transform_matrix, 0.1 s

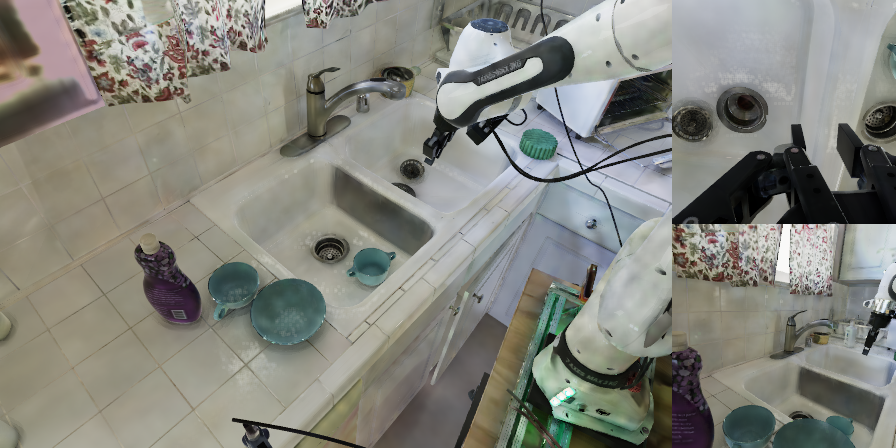R 448 -277 100, 17 -7 -98, 13 99 -4, 30. Camera 206 568 761, 36 -58 -73, -85 -52 0
matrix: -0.976 0.135 0.172 0.448 0.125 0.990 -0.066 -0.277 -0.179 -0.043 -0.983 0.100; gripper: 0.030

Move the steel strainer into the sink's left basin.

matrix: -0.974 0.135 0.183 0.467 0.121 0.989 -0.090 -0.316 -0.194 -0.066 -0.979 0.070
